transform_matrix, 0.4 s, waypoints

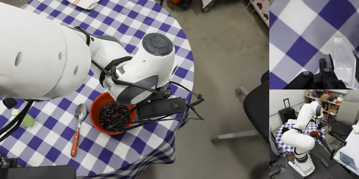R 383 -552 75, -1 0 -100, -10 99 0, 29. Camera 81 -487 822, 44 -2 -90, -6 -100 0
matrix: -0.994 -0.105 -0.006 0.383 -0.105 0.995 -0.001 -0.552 0.006 0.000 -1.000 0.075; gripper: 0.029

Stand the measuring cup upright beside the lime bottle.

matrix: -0.995 -0.095 -0.005 0.383 -0.095 0.995 0.003 -0.553 0.005 0.003 -1.000 0.085; gripper: 0.000
